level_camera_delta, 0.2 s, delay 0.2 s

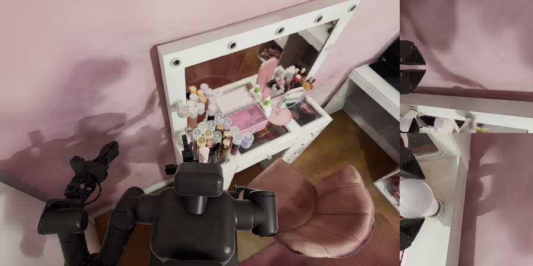R -63 1097 623, -16 35 92, -12 -93 34, 62. L -345 847 450, 26 27 93, 96 1 -27, 7. Camera 1225, 2 85 52, 100 -2 0

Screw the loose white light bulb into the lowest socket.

R501499500476501545497 L500500500500500500499
